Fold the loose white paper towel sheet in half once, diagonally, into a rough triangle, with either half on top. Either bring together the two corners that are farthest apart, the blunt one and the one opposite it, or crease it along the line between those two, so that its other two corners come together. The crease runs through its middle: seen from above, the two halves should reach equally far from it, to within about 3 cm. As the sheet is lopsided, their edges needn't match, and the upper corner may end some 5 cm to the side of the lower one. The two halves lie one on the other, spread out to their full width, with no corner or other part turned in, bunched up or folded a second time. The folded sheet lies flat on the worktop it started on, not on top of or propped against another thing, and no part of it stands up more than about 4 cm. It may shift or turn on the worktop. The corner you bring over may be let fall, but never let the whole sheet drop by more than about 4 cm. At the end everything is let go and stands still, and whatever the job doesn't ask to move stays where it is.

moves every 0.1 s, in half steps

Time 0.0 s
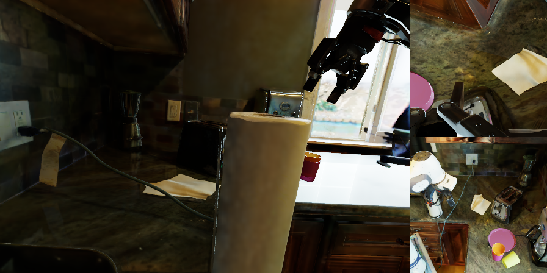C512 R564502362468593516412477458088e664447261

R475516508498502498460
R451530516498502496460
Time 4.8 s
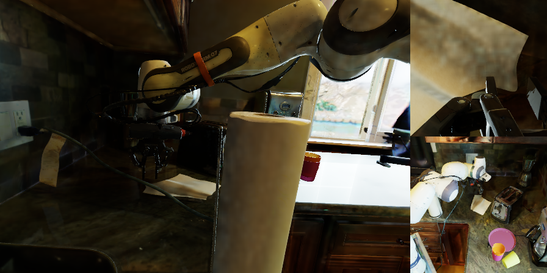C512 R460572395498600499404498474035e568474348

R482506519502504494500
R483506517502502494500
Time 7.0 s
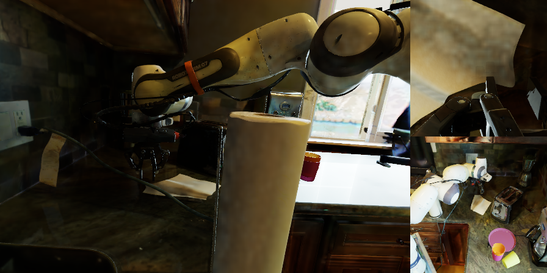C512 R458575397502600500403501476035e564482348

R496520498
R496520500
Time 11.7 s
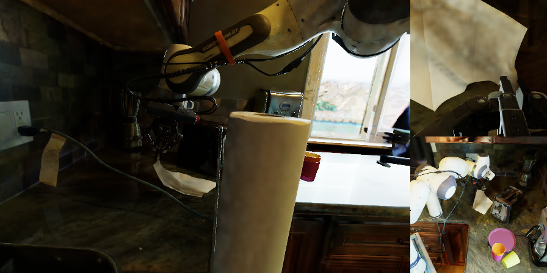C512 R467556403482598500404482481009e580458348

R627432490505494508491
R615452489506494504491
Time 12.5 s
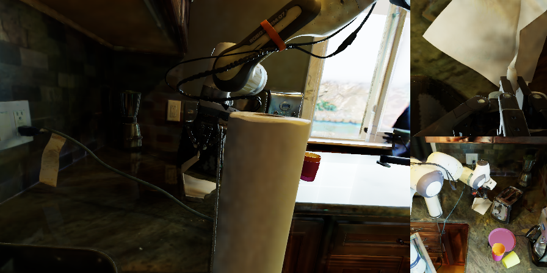C512 R498554407480598504404482479009e598440341

R574526502509494493491
R566536505509492491491
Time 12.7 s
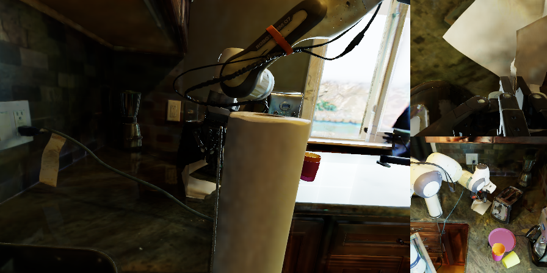C512 R505557407482598505404483479009e600439340

R557538509511492489491
R538524507511492491491
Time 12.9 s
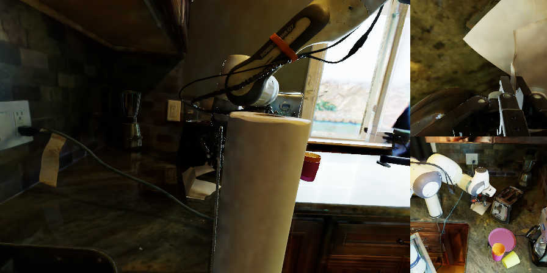C512 R510562407485599506403486478009e600439341

R523522508511494493491
R509518507509494493491
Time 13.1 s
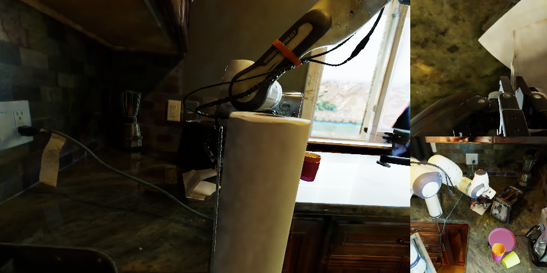C512 R513565408486599508404489476009e600439341

R503520506509496493491
R496518506509498493491
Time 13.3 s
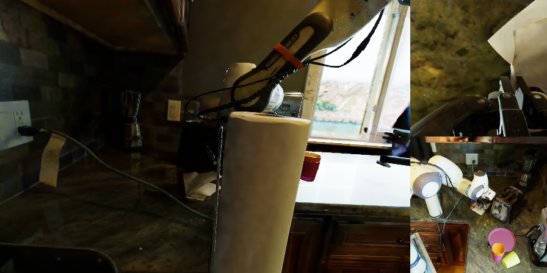C512 R515566408488599508404490476009e600439341

R491518507506498495491
R487516507506498495491
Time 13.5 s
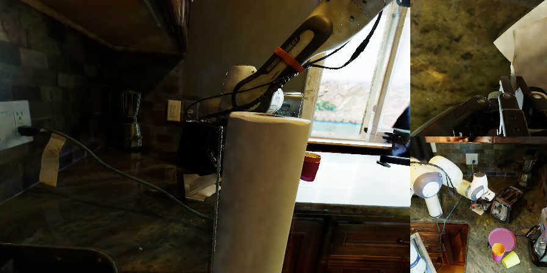C512 R516569407490599509403492475009e599439341

R487512509506498497491
R487510511506498497491
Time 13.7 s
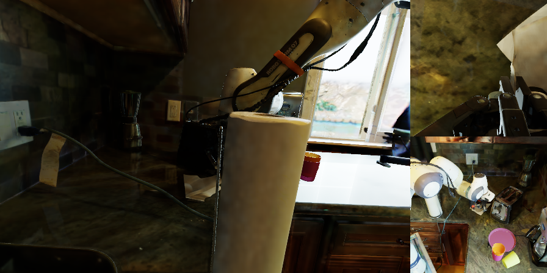C512 R516570407491599509403493475009e599440341

R485510511506498497491
R485510511506498497491
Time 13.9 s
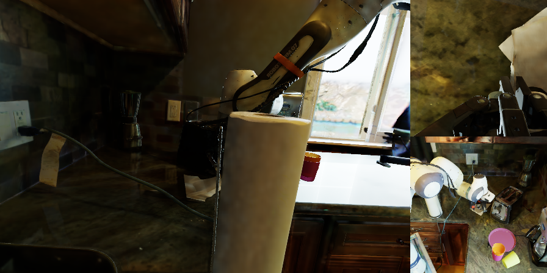C512 R517571408492599510403494475009e598440342

R483504511506498499491
R481500508
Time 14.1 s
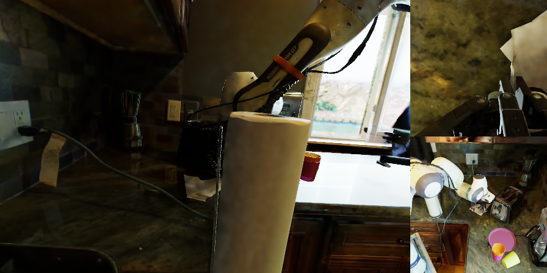C512 R517572408492599510403495475009e598441342

R479494508
R479492508
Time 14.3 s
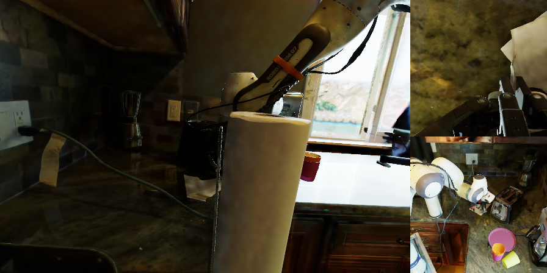C512 R517573408492599510403495475009e598441342

R479492508
R479492508
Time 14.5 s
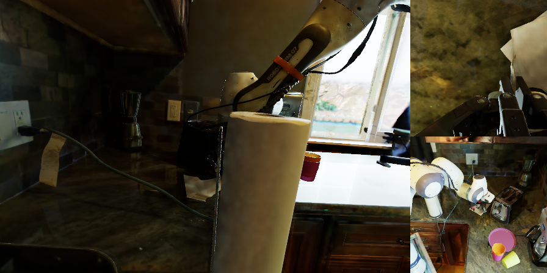C512 R517573408492599511404495474009e598441342

R481492508
R485494509
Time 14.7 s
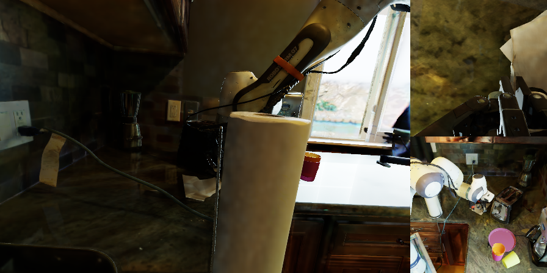C512 R516572408492599512404495474009e598441342

R489496509
R495500508
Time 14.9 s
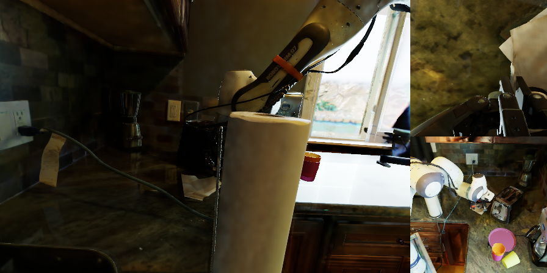C512 R515571409491599513404495474009e597441342

R500504504
R502504500
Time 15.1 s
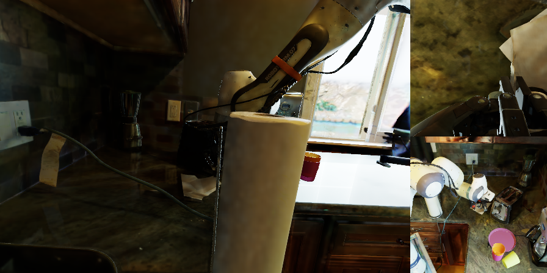C512 R514572409491599513404495474009e597441343

R502502498
R502500498
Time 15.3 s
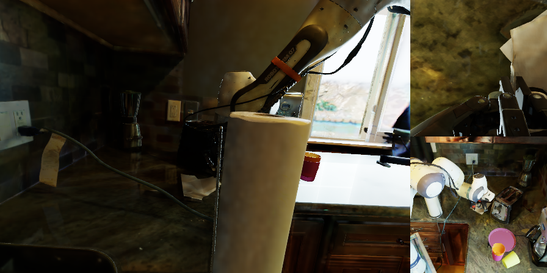C512 R514572409491599513404495474009e597442343

R502498498
R504498496
R504498496
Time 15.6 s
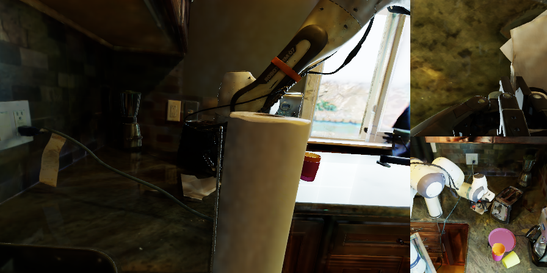C512 R515572409491599513404495474009e597442343

R504498496
R502496498
